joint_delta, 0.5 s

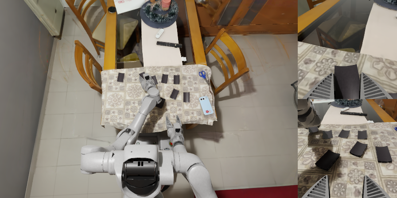R joints -126 -25 -2 -158 16 -23 -21, 290 -191 104, 82 6 -57, 7 -100 -1, 64. L joints 37 -21 24 -76 -19 30 58, 648 20 37, 74 26 -62, 35 -94 2, 46. Camera 23 -36 1333, 31 1 -95, 0 -100 -1

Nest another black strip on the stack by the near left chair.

R500500500500500500500501 L513515501452492539491489
